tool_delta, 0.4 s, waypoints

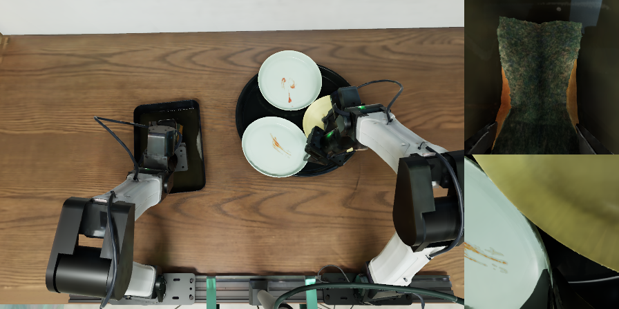R 183 835 288, -40 91 -3, 84 36 -40, 3. L -186 847 317, -5 80 60, 100 0 7, 49. Camera 866, -2 94 34, 100 2 0

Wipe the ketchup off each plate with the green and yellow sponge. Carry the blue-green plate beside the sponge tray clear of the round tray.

R498501498498500499497 L509500491500500500456
